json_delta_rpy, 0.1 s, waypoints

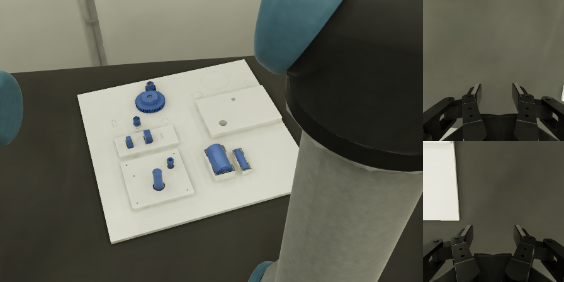R 420 -367 120, 0 0 -100, 16 -99 0, 58. L 396 286 140, 0 0 -100, 14 -99 0, 44. Camera -126 4 716, 67 -12 -73, -17 -98 0

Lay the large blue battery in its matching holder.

{"right": {"position": {"x": 0.1, "y": 0.0, "z": -0.8}, "rotation": {"roll": 0.0, "pitch": 0.1, "yaw": 0.0}}, "left": {"position": {"x": -11.6, "y": 64.5, "z": -2.5}, "rotation": {"roll": 0.0, "pitch": 0.0, "yaw": -0.1}}}
